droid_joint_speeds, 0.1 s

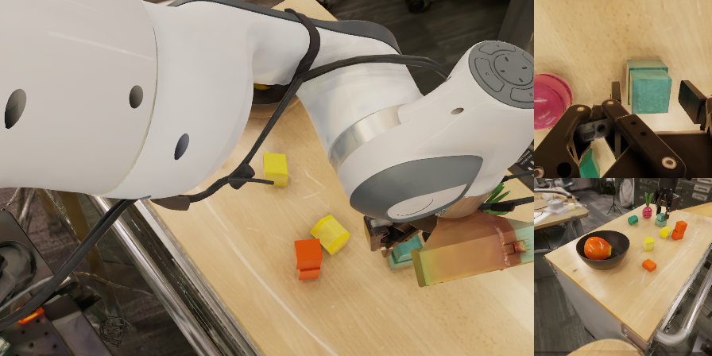R joints 0 21 -17 -109 6 129 -86, 593 -174 47, -1 -1 -100, -91 42 1, 57. Camera 282 -273 726, 30 37 -88, 78 -62 0

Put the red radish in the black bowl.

[0.01, 0.01, -0.01, 0.02, 0.01, -0.01, 0.00, 0.35]
